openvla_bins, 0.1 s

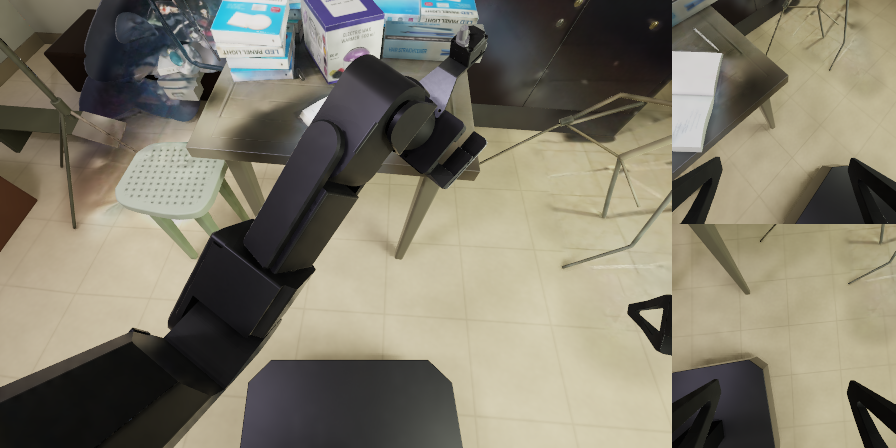R 449 124 391, 10 0 100, 98 15 -10, 99. L 133 -115 411, 55 -3 83, 62 68 -39, 99. Base. Camera 555, -2 -49 -87

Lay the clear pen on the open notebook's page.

128 128 128 128 128 128 252 128 128 128 128 128 128 253 132 128 129
